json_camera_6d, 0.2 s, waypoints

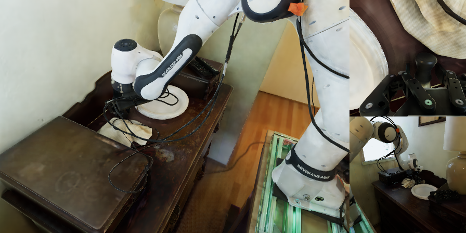R -230 -19 903, -23 60 77, -81 32 -49, 52. Camera 605, 10 -76 -64
{"arm": {"position": [-0.230, -0.019, 0.903], "rotation": [0.538, 0.736, -0.411, -0.811, 0.319, -0.490], "gripper": 0.052}}

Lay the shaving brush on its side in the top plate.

{"arm": {"position": [-0.231, -0.017, 0.904], "rotation": [0.534, 0.747, -0.398, -0.811, 0.319, -0.490], "gripper": 0.052}}
